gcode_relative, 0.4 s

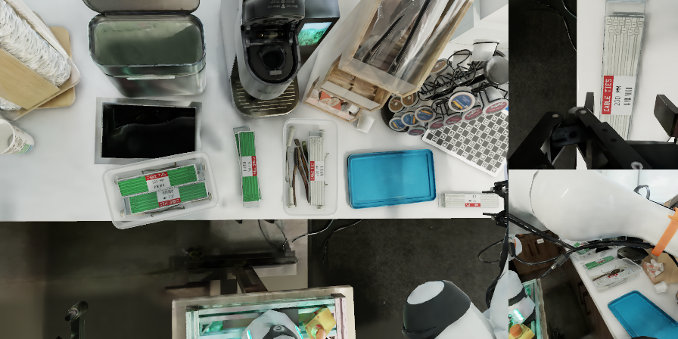R 389 -642 85, -1 -2 -100, 100 -3 -1, 62. Camera 447 205 891, 6 -16 -98, -2 -99 16

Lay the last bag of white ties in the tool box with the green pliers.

G91 G1 X-1.0 Y-9.8 Z-6.2 A0.1 B-0.1 C-0.4 S62.5
